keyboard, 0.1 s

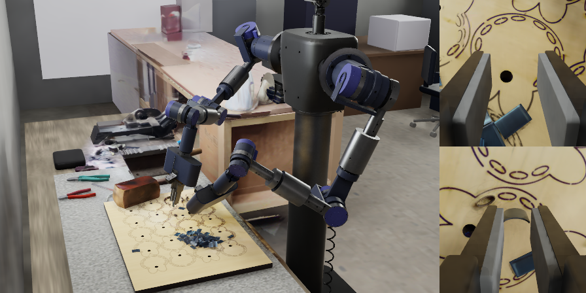R -159 811 1680, -23 97 -2, -65 -14 75, 13. L -79 800 1561, -43 72 54, 73 -7 68, 22. Camera 889, 0 34 94, 100 0 0

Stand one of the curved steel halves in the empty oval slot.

R> f11 w3 i1 e1 l1 x13 L> d8 r1 s2 k2 q7 l1 x1
